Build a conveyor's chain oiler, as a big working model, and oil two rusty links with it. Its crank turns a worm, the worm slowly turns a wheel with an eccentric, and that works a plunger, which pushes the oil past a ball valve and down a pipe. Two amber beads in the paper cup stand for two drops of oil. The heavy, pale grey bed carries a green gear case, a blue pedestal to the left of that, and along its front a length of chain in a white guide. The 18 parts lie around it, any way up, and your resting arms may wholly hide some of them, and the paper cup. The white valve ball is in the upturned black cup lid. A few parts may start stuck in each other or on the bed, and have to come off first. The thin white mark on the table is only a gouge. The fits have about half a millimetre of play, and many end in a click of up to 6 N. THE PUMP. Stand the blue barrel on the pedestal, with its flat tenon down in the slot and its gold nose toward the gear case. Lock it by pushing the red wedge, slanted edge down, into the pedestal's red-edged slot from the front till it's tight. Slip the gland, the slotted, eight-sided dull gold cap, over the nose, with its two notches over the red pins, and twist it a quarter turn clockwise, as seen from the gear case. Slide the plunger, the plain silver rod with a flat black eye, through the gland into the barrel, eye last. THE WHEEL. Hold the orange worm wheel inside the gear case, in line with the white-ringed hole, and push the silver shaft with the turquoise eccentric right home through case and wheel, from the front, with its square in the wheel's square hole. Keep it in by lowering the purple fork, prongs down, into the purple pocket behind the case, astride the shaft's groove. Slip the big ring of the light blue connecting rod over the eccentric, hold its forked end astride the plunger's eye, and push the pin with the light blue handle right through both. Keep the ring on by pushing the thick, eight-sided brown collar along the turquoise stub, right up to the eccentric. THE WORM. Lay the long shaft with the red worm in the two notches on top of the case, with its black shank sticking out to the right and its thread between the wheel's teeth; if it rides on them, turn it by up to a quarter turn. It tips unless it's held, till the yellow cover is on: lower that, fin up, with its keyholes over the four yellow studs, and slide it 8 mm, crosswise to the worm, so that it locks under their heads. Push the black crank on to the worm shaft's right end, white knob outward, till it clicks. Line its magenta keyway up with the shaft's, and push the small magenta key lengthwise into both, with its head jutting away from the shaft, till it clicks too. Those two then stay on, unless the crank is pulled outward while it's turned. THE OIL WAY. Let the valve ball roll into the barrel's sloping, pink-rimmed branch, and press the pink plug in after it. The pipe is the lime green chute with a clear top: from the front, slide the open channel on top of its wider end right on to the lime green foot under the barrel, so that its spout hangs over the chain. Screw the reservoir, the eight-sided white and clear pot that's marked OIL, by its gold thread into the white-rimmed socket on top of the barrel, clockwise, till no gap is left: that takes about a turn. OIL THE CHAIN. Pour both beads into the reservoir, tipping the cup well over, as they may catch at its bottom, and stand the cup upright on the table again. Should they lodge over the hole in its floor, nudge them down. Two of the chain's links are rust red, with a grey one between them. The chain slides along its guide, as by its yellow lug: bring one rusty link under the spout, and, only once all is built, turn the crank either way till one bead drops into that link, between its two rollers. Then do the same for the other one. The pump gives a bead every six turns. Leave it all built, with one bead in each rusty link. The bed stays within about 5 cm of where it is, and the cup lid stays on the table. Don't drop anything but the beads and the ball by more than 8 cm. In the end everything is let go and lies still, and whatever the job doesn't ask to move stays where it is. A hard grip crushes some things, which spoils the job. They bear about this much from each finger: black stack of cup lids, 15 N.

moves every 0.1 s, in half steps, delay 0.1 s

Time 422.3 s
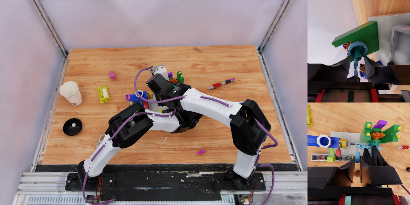C559 R504707379485571569595490530014 L516716392487526596472592471045

R492488507 L486494520502494501490
R490488506 L486494520502494501490
R491490504 L486492520502494501490
R491490504 L486494520502494501490
R491490504 L486494520502494501490
